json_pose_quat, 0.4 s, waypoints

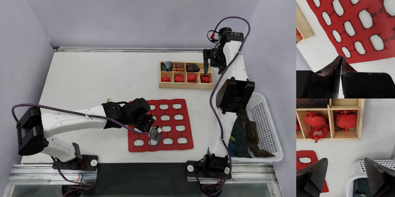R 460 -333 155, 27 1 -96, 4 -100 0, 65. L 191 1 138, 32 -50 -80, -73 41 -55, 0. Camera -184 -25 944, 51 1 -86, 5 -100 1
{"right": {"position": [0.460, -0.333, 0.155], "rotation": [0.000, -0.990, -0.018, -0.137], "gripper": 0.065}, "left": {"position": [0.191, 0.001, 0.138], "rotation": [0.025, -0.442, 0.840, -0.314], "gripper": 0.000}}

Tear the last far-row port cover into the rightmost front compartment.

{"right": {"position": [0.444, -0.333, 0.184], "rotation": [0.005, -0.989, -0.021, -0.148]}, "left": {"position": [0.192, -0.002, 0.141], "rotation": [0.025, -0.440, 0.837, -0.324]}}
